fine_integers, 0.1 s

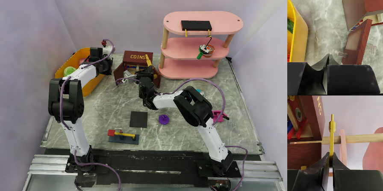R 500 20 159, 100 6 2, -2 -5 100, 6. L 514 254 110, 73 -21 -65, -27 -96 1, 0. Camera -144 44 846, 55 1 -83, 2 -100 1
50026,2003,15889,11983,12154,12967,575,51440,25421,10994,27265,-3652,12455,0

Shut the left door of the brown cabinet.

46392,-312,19495,13518,10497,14858,0,50486,22962,11626,27215,-3630,12536,0
